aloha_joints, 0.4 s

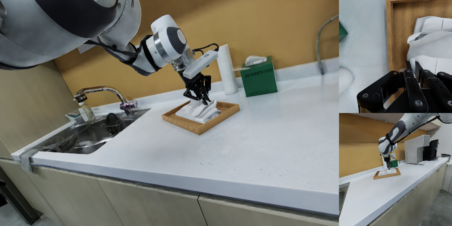R joints 12 58 1 -57 -12 125 -41, 813 146 48, 20 -12 -97, -83 50 -23, 9. Camera 162 -199 294, 73 61 -31, 51 -79 -34
[0.209, 1.017, 0.017, -0.995, -0.201, 2.176, -0.720, 0.10]

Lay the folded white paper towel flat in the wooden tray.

[0.210, 1.021, 0.015, -0.989, -0.190, 2.172, -0.728, 0.27]
